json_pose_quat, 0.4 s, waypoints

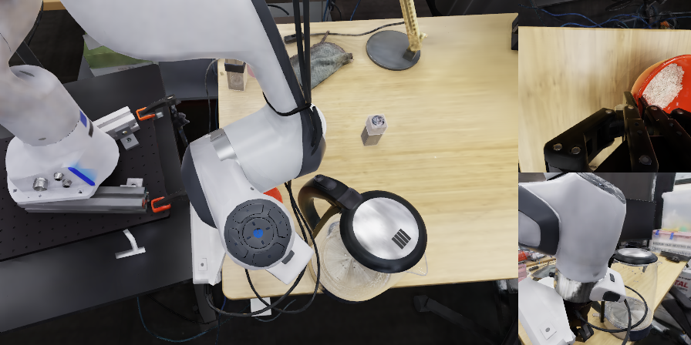R 310 -245 43, 6 30 -95, 21 93 31, 7. Camera 260 -447 709, 13 43 -89, 96 -28 0
{"arm": {"position": [0.310, -0.245, 0.043], "rotation": [0.016, 0.107, 0.982, 0.157], "gripper": 0.007}}

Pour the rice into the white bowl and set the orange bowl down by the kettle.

{"arm": {"position": [0.314, -0.247, 0.050], "gripper": 0.000}}
